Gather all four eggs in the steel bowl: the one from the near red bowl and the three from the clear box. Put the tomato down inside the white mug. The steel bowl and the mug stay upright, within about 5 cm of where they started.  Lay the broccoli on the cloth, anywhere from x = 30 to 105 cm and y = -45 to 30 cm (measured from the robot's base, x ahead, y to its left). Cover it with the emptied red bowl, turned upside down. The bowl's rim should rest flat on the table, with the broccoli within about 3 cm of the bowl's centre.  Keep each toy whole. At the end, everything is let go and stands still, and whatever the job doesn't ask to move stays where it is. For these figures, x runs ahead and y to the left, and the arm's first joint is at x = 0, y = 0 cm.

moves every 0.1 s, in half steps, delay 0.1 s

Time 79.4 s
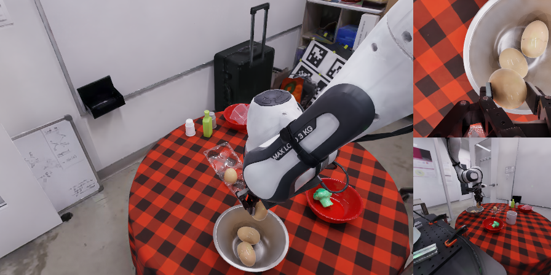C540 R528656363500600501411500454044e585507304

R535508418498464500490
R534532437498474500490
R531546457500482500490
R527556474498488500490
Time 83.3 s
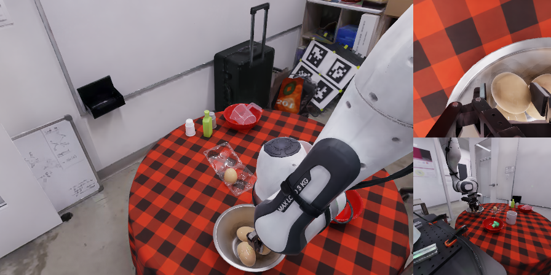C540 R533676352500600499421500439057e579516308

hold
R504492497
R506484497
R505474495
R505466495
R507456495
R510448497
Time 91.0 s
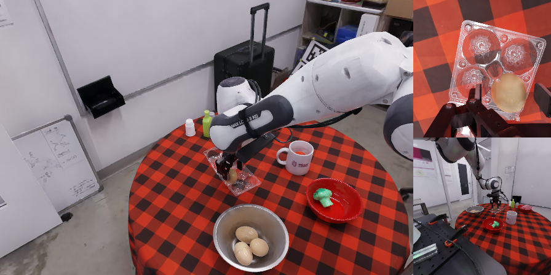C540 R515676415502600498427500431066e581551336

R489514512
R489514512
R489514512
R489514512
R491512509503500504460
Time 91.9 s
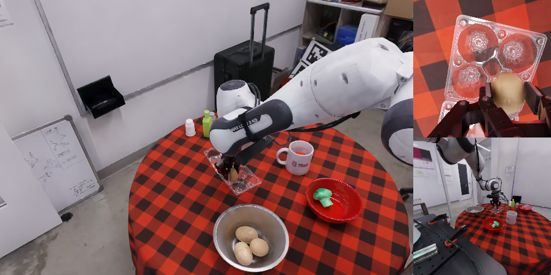C540 R513677416500600500428500431044e581554336

R500502500498502500460
R500502498498502500460
R501502496
R503502495
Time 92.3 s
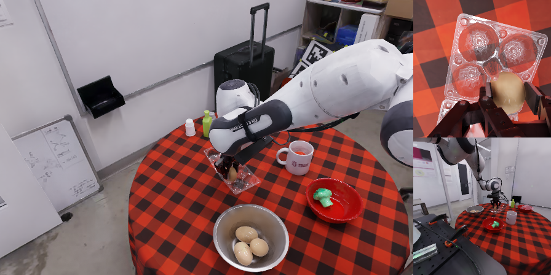C540 R513677417500600500427500431044e581554336

R503502495
R503502494
R505494493
R507484491
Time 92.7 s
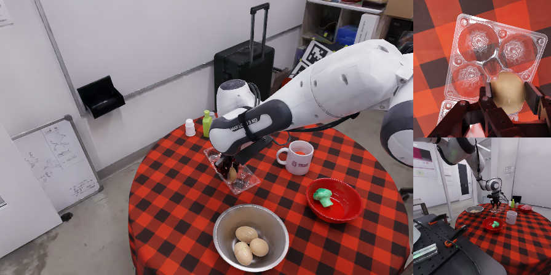C540 R513677417500600500427500432044e581554336

R507474489
R509464489
R510448486
R510432486
R512410484
R514396482
R517388479
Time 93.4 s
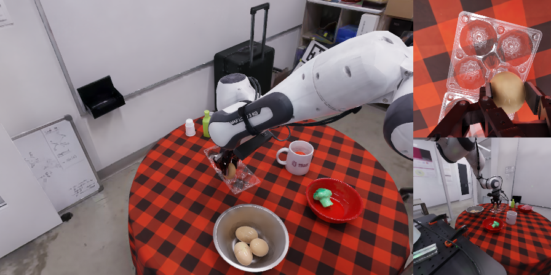C540 R512670418498600500426499432044e582549336

R519388479
R523416479499496494490
R528442480499496494490
R530466480501496494490
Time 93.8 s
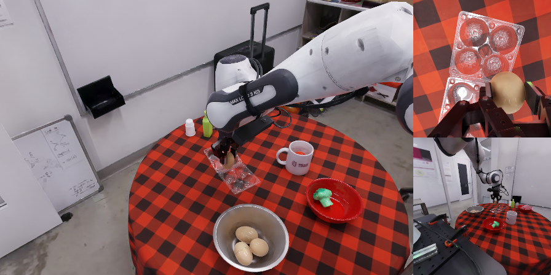C540 R511659418497600499426497433044e582542335

R530480484501496492490
R526482486503494494490
R523480489503494494490
R521480489503496495490
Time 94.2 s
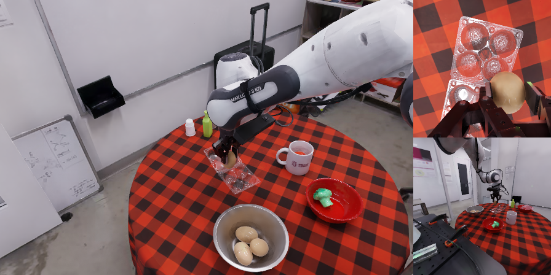C540 R512658417498600499426498432044e582539334

R519488489
R519500491
R517512494
R512516498
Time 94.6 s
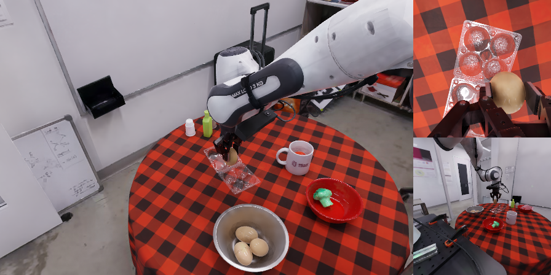C540 R514654415500600500427500431044e582536332

R504514501
R496506503
R493502505
R491500505
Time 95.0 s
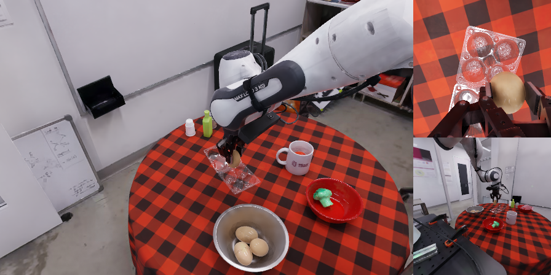C540 R515656415500600500427500432044e582535332

R493500505
R493500505
R493500505
R494502503
R496504503
R498504500
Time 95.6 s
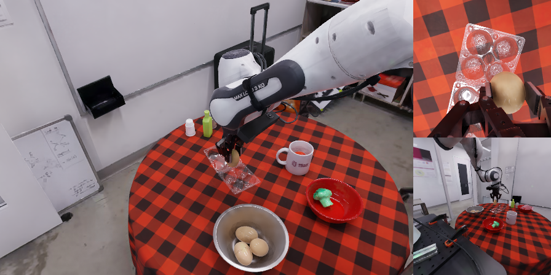C540 R515655415500600500427500431044e582535332

R498506500
R498506500
R498506500
hold
hold
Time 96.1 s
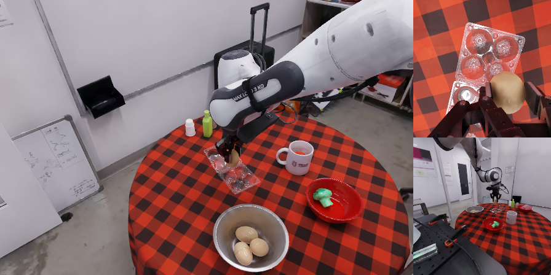C540 R514656415500600500427500431044e582536332

hold
hold
hold
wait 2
R502496469498504498490
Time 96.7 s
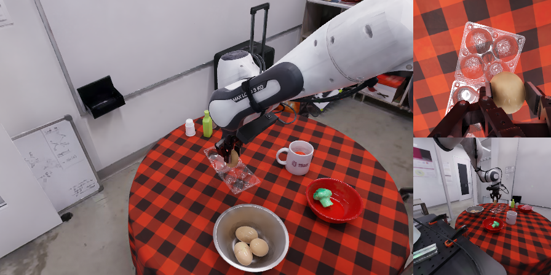C540 R514656416500600500427500431044e582536332

R500494439
R500494411498506500490
R503488389500508500490
R506482380500508502490
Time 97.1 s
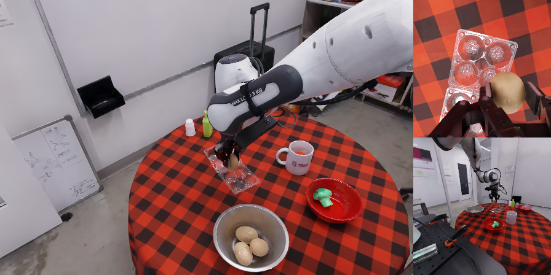C540 R513658408501600499426500433044e581534329

R511478406500506502490
R518476407500508502490
R520476406501510504490
R520478398503510504490
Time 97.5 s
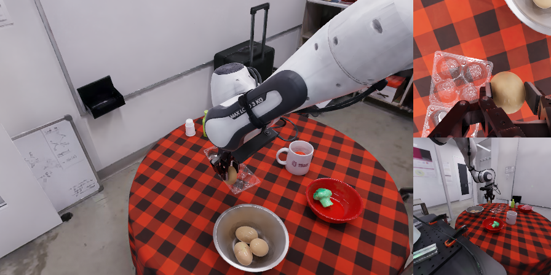C540 R512657396502600499424501435044e580527323

R519480415503508504490
R520478408503508504490
R519478405501508504490
R520478396501510504490
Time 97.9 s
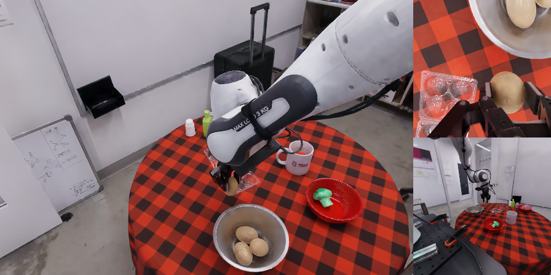C540 R511657384502600499422501437044e580522317

R521478416501508504490
R520478412503508504490
R520478408503510504490
R520478398503510504490
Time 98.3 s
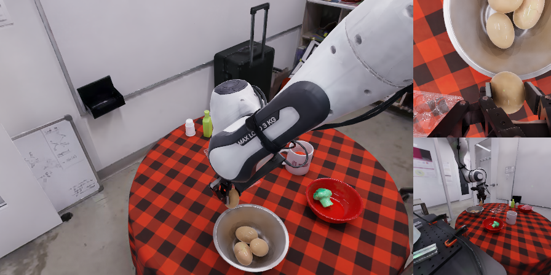C540 R511656373502600499420501440044e580517311

R521480420503508504490
R523506432503508504490
R523528448503506504490
R525540458503506504490
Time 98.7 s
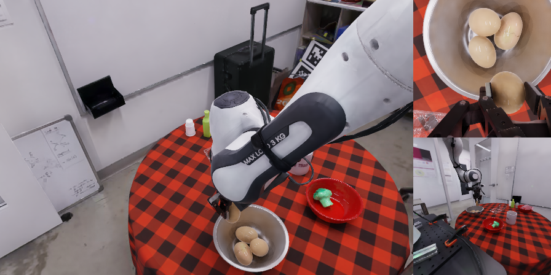C540 R511657362502600499419501442044e580515307

R520548471503506504490
R514548482503504504490
R509544491
R508538497
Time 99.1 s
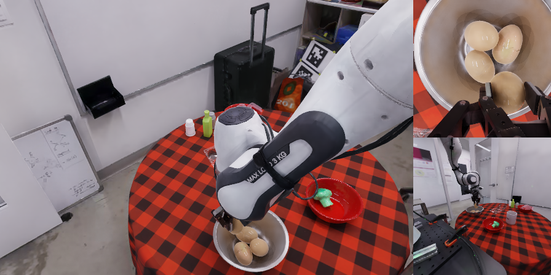C540 R513664358502600499418501443044e578517306

R504528499
R500522500503502506490
R498520500501502506490
R496520501501502506490
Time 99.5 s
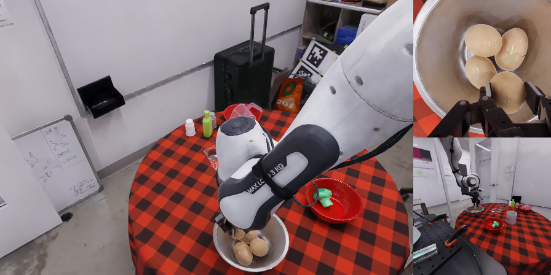C540 R514668358503600499418502443044e577519307

R496522503
R499522504
R499516504
R499512504
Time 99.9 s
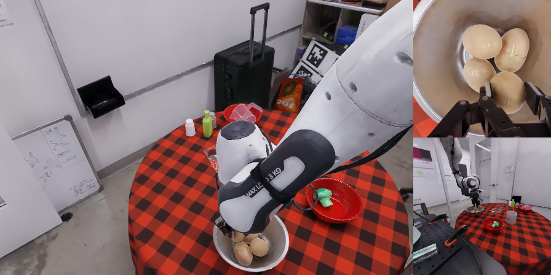C540 R514670358502600499417501444044e576521307

R498506502501500506514
R496504503501500506513
R498502502501500506513
R498502502503500506505
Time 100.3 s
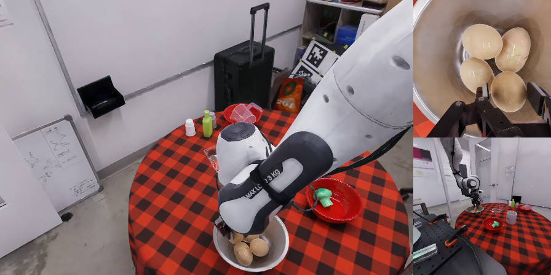C540 R513671358502600499417501444057e576521308

hold
R504502499
R508500497
R508498497
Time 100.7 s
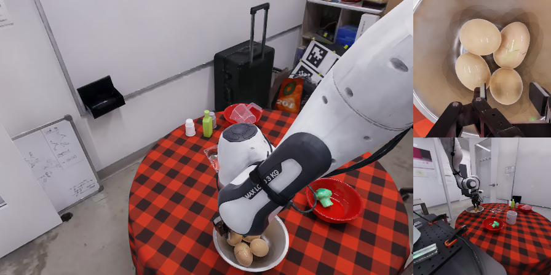C540 R513671359500600500417500444056e575522308

R506498497
R504496497
R502494498
R502494498
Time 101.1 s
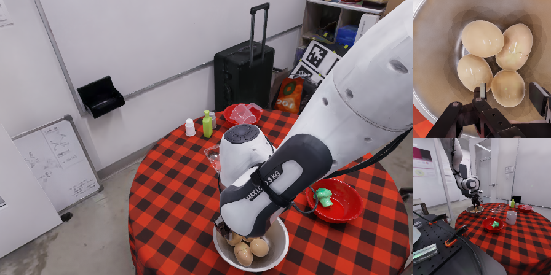C540 R513672359500600500417500444056e576522308

R500494498
R500494498
R500494498
R502494498
R502496498
R502496498
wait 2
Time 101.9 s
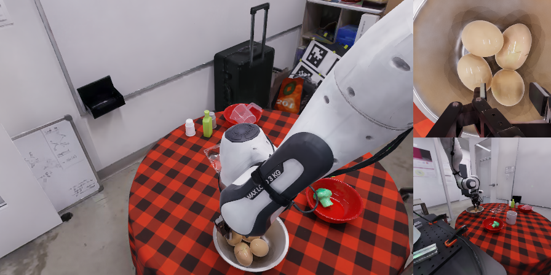C540 R514671359500600500417500444056e576521308

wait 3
R504492497
R505484495
R507474495
R508466497
R510456499
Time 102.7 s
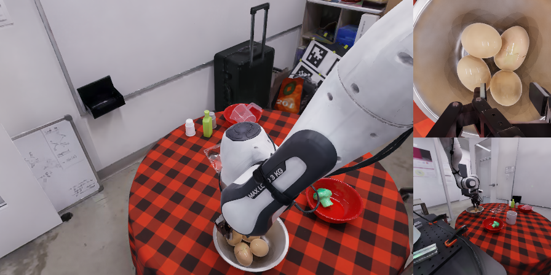C540 R514669357499600500417499444056e577519307

R512448498
R516436498
R520426497
R544424512499502494500
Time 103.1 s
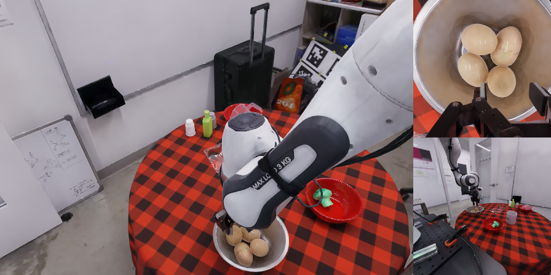C540 R514661357498600500417498444056e580513306

R566426525499504494500
R586450541499506494500
R597472547499506494500
R602492549499504496500
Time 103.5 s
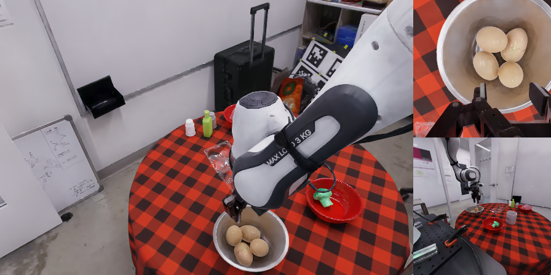C540 R522653361499600499416499446056e586507305

R600502551499504496500
R594506554502504498500
R588506555502506500500
R584506555502506502516
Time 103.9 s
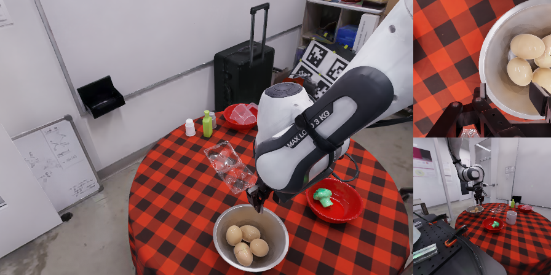C540 R537654368501600498414500449056e590504309

R582506555502506502516
R582504555502506502512
R580504554502506502500
R580504554503506504500
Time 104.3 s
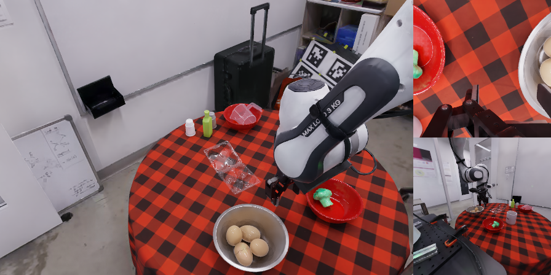C540 R551656375501600498413501451072e593503314

R580504556503506504500
R580506556503508504500
R580506556503508504500
R578508554503506504500
